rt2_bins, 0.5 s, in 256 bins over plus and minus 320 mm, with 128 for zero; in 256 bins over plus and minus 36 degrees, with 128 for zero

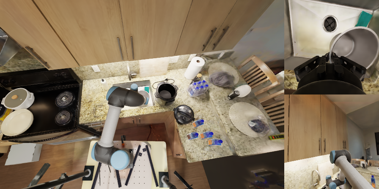R 658 -61 14, 0 0 -100, 28 -96 0, 9. Camera 36 -145 1347, 45 0 -89, 0 -100 0

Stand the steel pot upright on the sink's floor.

0 128 128 123 121 125 128 255
